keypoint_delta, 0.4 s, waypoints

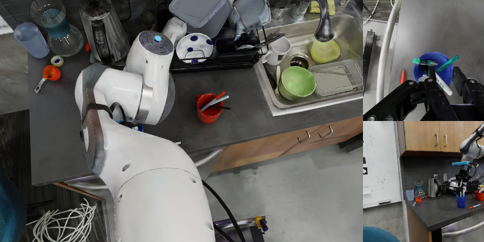R -164 746 306, -35 93 -8, -32 -4 95, 30. Camera 932, 1 93 36, 100 -1 0

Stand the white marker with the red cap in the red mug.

R643595460487490480489497497
